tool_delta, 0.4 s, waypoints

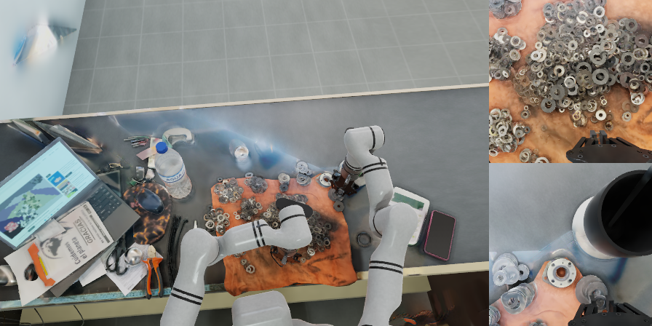R 288 1087 473, 0 100 -1, 88 -1 -47, 19. L 93 1096 258, 0 100 0, 94 0 -33, 10. Camera 1128, -2 88 47, 100 2 0

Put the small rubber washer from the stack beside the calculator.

R501499491501500500493 L501499494501500500495
